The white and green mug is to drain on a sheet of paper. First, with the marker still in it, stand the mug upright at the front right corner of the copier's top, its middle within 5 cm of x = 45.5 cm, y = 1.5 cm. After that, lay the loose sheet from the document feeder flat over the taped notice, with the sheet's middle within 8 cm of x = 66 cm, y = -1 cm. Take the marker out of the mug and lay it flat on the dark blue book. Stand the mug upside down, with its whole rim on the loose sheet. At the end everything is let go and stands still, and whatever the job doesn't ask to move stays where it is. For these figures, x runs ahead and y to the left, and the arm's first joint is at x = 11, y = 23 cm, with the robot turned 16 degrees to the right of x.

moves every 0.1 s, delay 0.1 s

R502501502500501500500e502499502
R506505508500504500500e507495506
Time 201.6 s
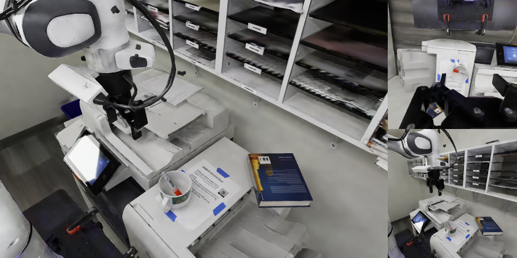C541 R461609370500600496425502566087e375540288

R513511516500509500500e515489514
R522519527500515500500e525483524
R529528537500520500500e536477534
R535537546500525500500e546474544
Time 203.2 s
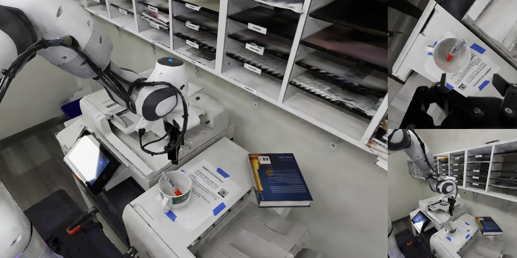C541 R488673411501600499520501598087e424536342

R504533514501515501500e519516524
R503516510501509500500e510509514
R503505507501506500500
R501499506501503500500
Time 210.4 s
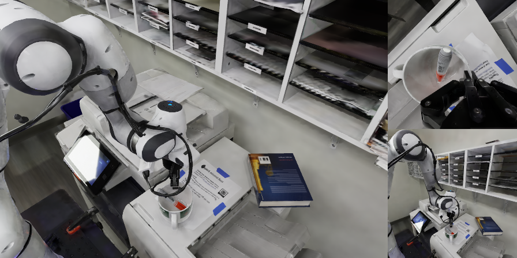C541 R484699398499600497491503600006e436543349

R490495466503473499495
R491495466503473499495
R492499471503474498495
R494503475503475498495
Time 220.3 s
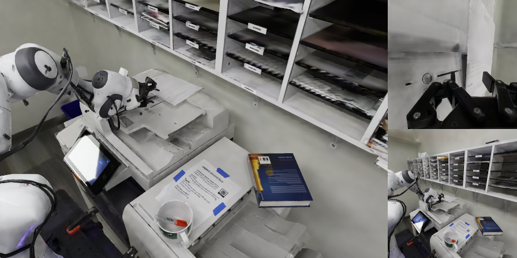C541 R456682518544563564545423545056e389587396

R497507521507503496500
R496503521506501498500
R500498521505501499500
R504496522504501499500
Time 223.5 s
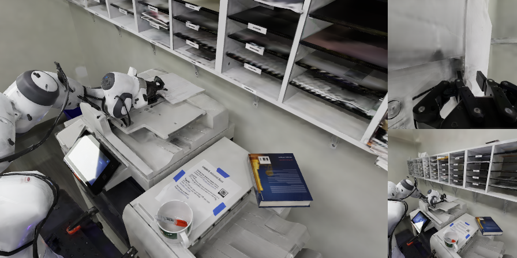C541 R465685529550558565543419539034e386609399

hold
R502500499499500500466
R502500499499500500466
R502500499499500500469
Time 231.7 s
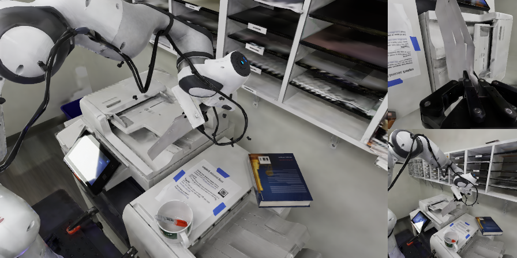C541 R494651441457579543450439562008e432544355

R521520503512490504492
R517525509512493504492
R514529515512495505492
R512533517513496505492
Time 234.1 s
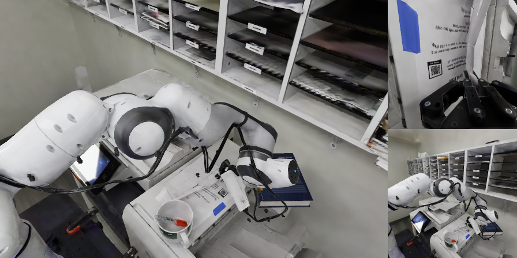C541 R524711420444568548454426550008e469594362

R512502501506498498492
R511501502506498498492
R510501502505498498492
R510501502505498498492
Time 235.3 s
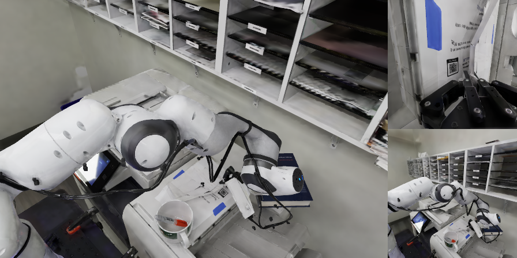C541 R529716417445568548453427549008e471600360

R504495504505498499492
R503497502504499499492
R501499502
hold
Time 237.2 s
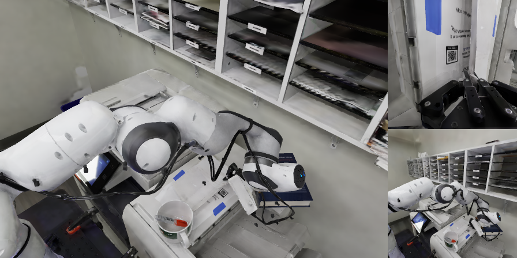C541 R533716421449570550450428549008e472601360

R506495505498506499492
R504495503498505499492
R504496502499505499492
R504496502499505499492
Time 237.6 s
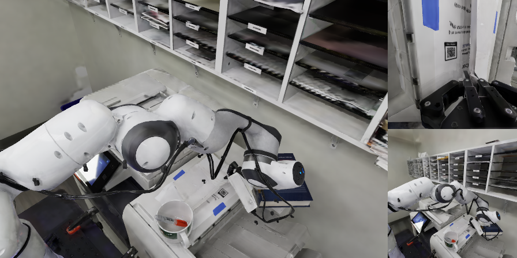C541 R533715422450571550450429550008e471601361

R503496502499505500492
R501496501498504500492
R499497500
R498498500
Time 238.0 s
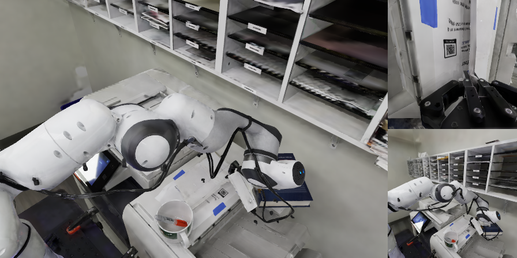C541 R535715422452571551452430553008e471600361

R498499500
hold
hold
hold
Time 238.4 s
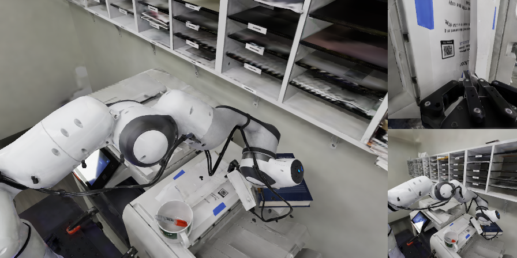C541 R534714422453572551452431554008e470598362

hold
hold
hold
R501500501501500500520
R501499501501500500520
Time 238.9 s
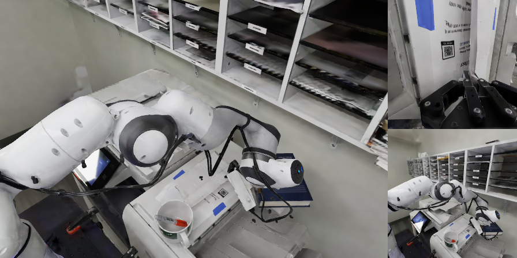C541 R534714422453572551453431554008e470598362

R501499501501500500520
R501499500501499500511
R504495494498502497500
R508492488494504495500
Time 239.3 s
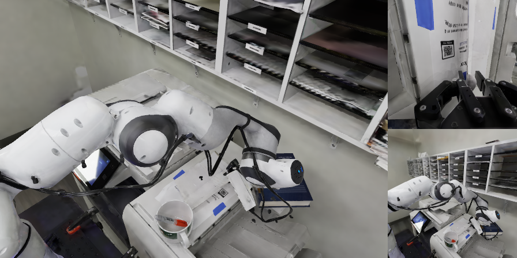C541 R534714422453572551453431554029e470598362

R510489482492506493500
R508486479490507493500
R501477478489507493506
R495468478488506493506
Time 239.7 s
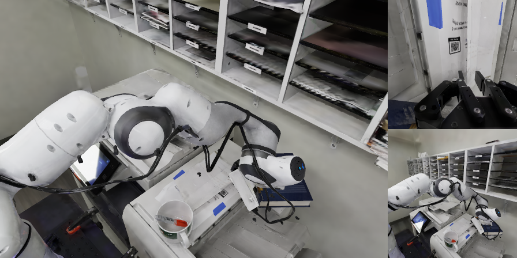C541 R539712418461578549451437561029e468592363

R486455478488505494515
R479444478488504494511
R473437478488503495520
R470434478488503495511
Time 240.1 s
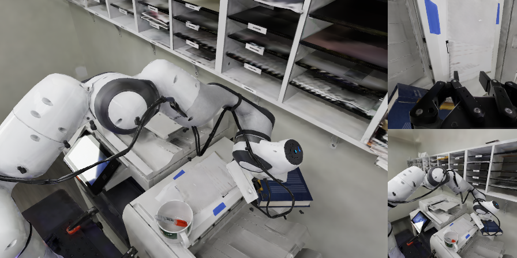C541 R540700413470585543450448569045e461579365

R474453483491502497510
R479472488495501498500
R485491490497500500500
R491501490497499500500
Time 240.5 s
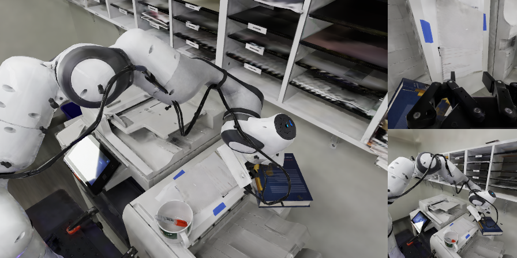C541 R534685410475588539450453573056e451564364

R495503492496499500500
R498502495497498499500
R499499498
R499498500
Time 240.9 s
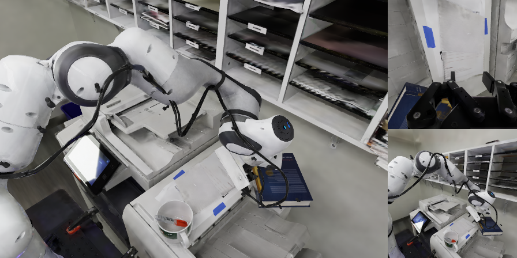C541 R533686408474589537450455574056e451563364

R499497501
R500498500
hold
hold
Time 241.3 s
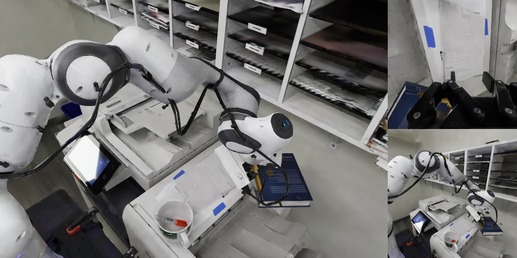C541 R533686408475590536449456574056e450563364

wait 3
R499501497499502501500e500498499
R493502488496504502500e498493494
R483504475492508503500e495484486
R470504463489511505500e491473477
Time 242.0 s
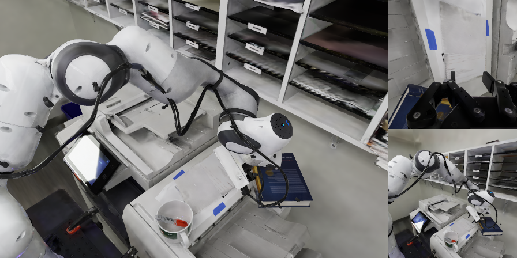C541 R532687406475591534451458577056e450562363

R456502455487514505500e485463466
R444498450486515504500e479455458
R434493449485515502500e471450451
R427488451485514499500e462448446
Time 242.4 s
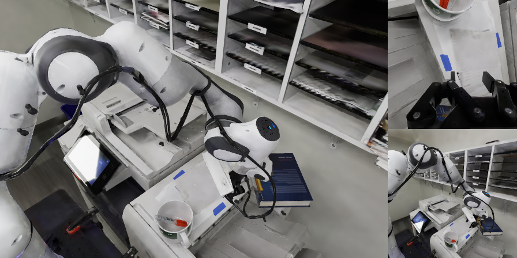C541 R520690390475595519465473590056e445552354

R424484455486512496500e454449444
R424481460487509492500e448452444
R427480464489507489500e443457446
R432480468492505487500e441464451
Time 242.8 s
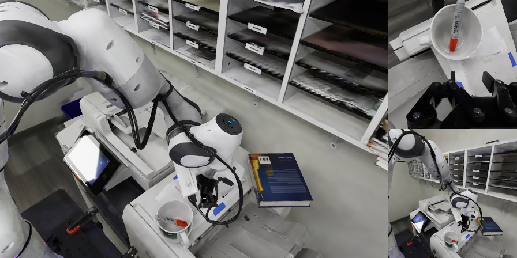C541 R502688379481598506472488595056e436541343

R438482471495504487500e441471457
R447485475497503488500e446477463
R459487480498503490500e455484471
R473490485499503493500e467490479
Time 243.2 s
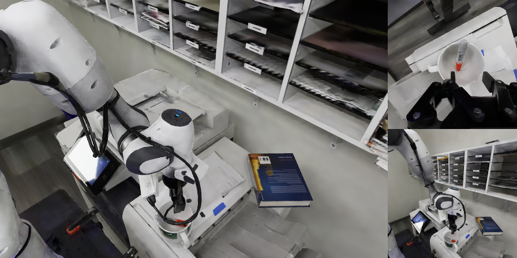C541 R484685372495600500472499596056e423533332

R487492489500502495500e479494487
R498494492500502498500
R503496494
R505497496
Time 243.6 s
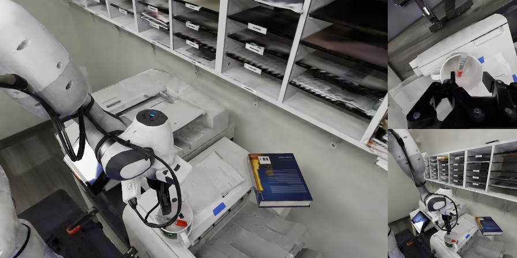C541 R478683369500600500473500596056e416531327

R505498497
R505499497
R505499498
R504499499
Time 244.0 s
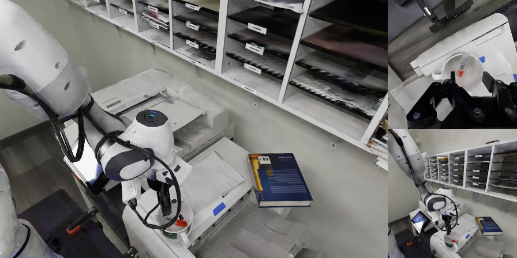C541 R479683368500600500474500596056e415531327

R503499501
R502499501
hold
hold
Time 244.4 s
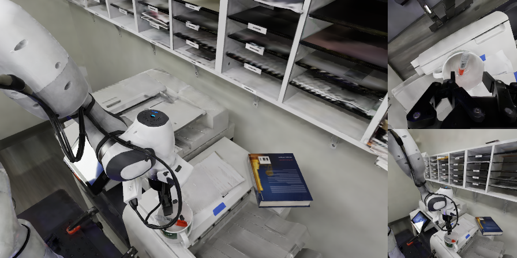C541 R480682368500600500474500597056e415531327

hold
hold
hold
hold
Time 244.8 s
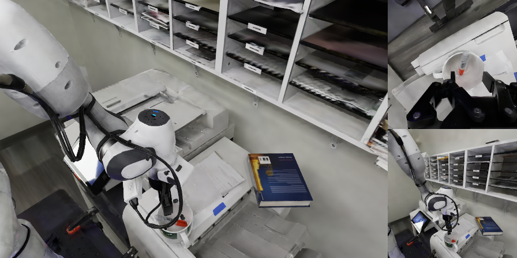C541 R480682368500600500474500597056e415531327

R499514500500500500483
R499527500500500500483
R499540501500500499486
R500548501
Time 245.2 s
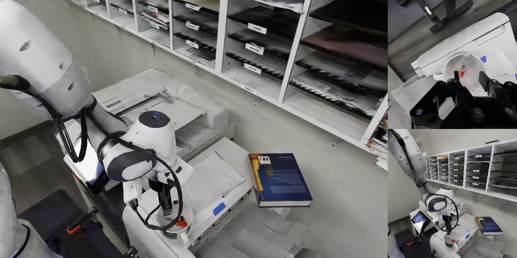C541 R479685368499600499474501597041e418531328

R501548501
R502545501
R504536501
R506530501
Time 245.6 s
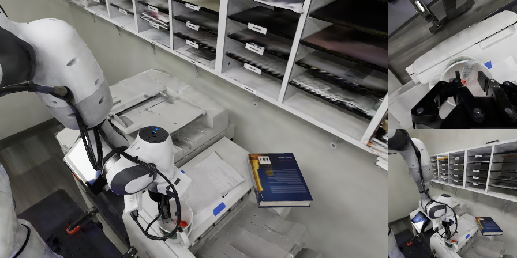C541 R478698368499600499474501597040e430536336

R506521500
R506515500
R506509499
R505506499
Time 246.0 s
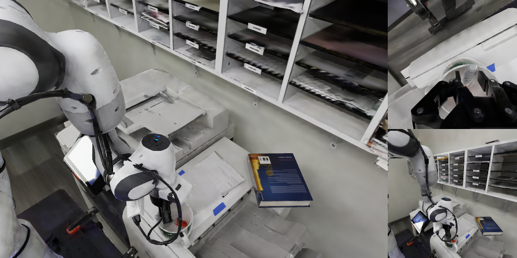C541 R478703369498600499474501597040e435539339

R505504498501501498460
R504503498501501498461
R504503498501500498463
R504503498501500498473
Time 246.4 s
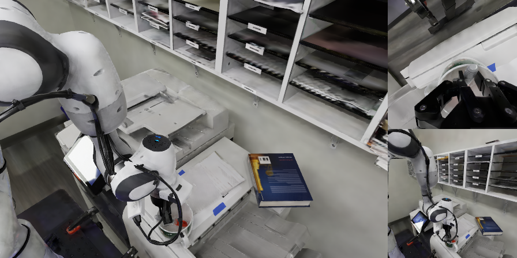C541 R478703369499600499474501597024e436539340

R503503498501500499480
R502503498501500499480
R502503498500500499480
R501503498
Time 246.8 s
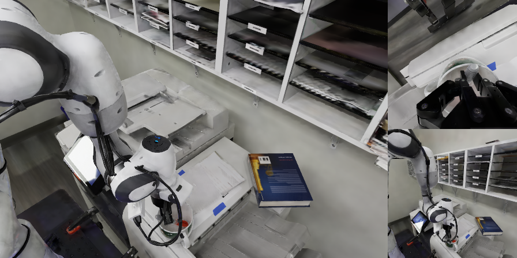C541 R479703369500600499475500597020e436540340

R500503498
R499503499
R498503499
R498500499
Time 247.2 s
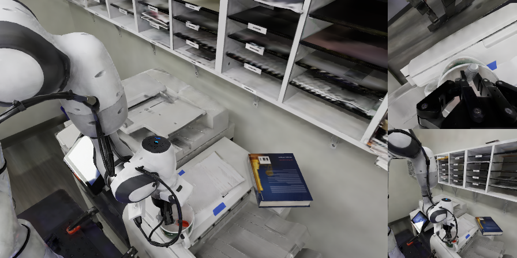C541 R480703368500600500475500597020e436540340

R497497499
R496489499
R494481498
R493468498
R491456498
R490444497
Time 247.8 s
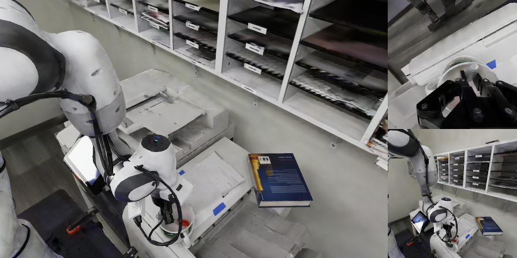C541 R480701368501600500475500597020e433538338

R489436497
R489434498
R489435499
R487452499
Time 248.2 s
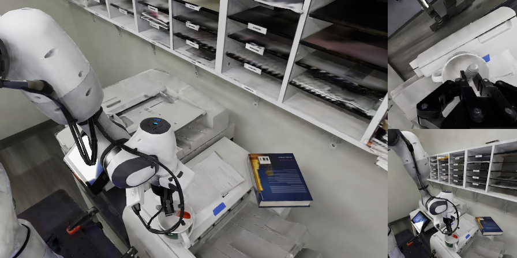C541 R481687368501600499475502597020e421532330

R486469500
R485483500
R485491501501499503490
R487494502501499503490
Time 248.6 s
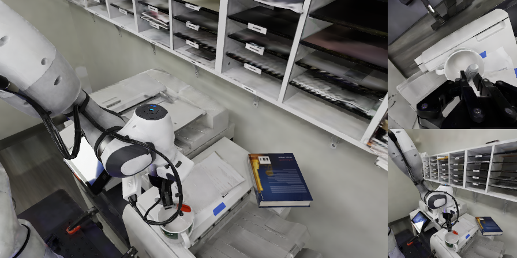C541 R481678367502600499476502597020e411530324

R488493503501499503490
R491493502
R494494502
R496496500
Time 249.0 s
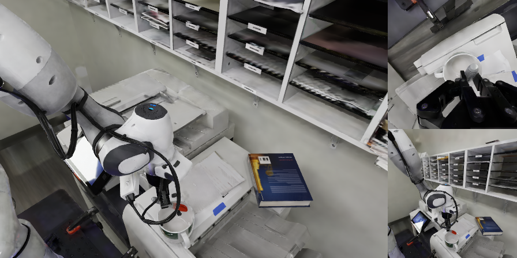C541 R478678368500600499475501597020e410530323

R498498500
hold
hold
R501502500
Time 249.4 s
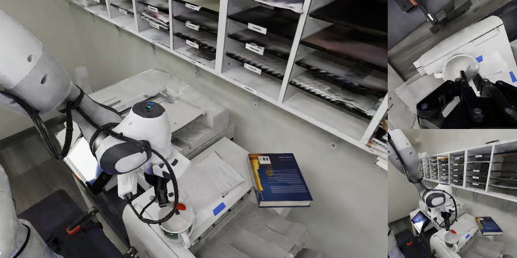C541 R477676368500600500475500597020e408529322

R502502500
R502502500
R502502500
R502502500
R502502500
R502502500
R502501500
R502501500
R502500501
R502500501
R503500501
R502500501
hold
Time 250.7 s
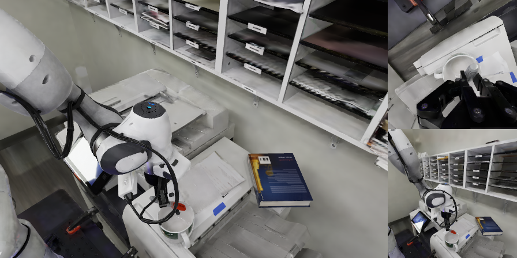C541 R478677368499600500475500597020e408529322

hold
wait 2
R514500506501498496490
R528501513503497492490
R539502518503496489490
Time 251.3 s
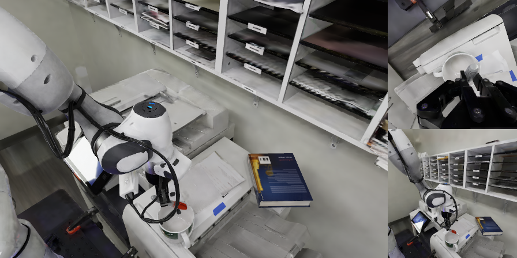C541 R479676369501600501475500597020e410530323

R544504519503495488490
R546505520503494488490
R547505521503495488490
R547505522503495488490
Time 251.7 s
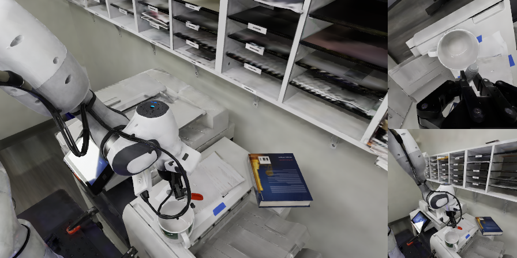C541 R492676375514599506470498595020e416531327

R547505523503496488490
R546505523503496488490
R546506523504496488490
R547507522504497488490
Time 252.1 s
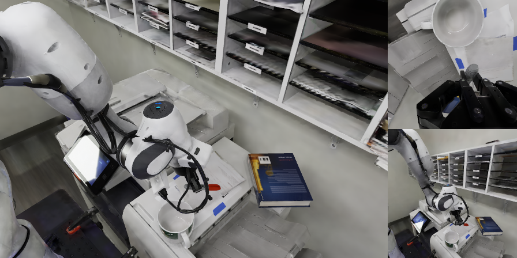C541 R505676382526596511465499594020e425534332

R545508523504497489490
R544509525503497490490
R544510527503497490490
R544510527503497490490
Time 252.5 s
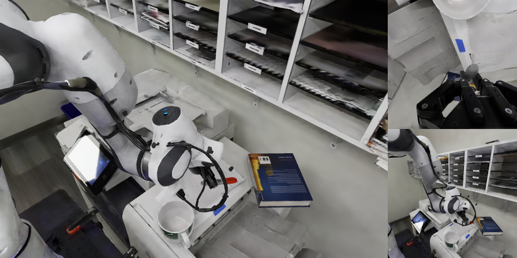C541 R519677387536592516462499592020e434538338

R545512526503497490490
R545514526502497491490
R544514524502497491490
R544515524502498492490
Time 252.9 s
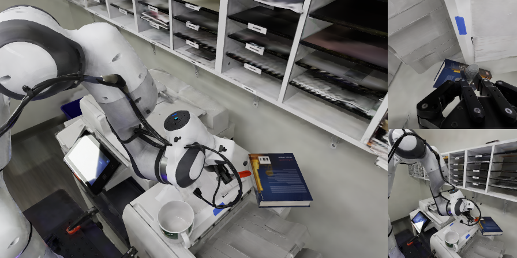C541 R532680394544587520459499591020e441545348

R545515525503499492490
R543515524503499492490
R544516525503500493490
R544518525502500493490
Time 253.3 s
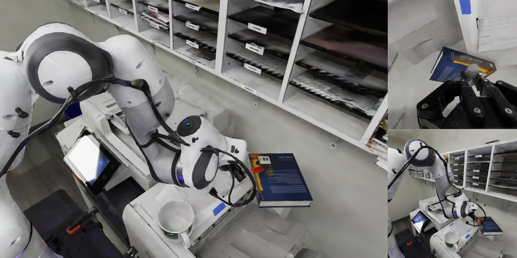C541 R544683401550583524458500591020e447554356

R543517524502500494490
R543518525503500494490
R544518525504500494490
R542518524504500494490
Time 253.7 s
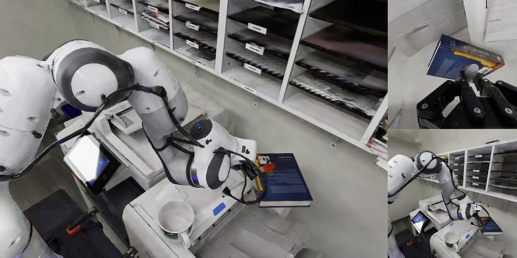C541 R556688407555580525458501591020e453563361

R543518525504500494490
R544519526504500494490
R542518526504499494490
R540523525504499495490
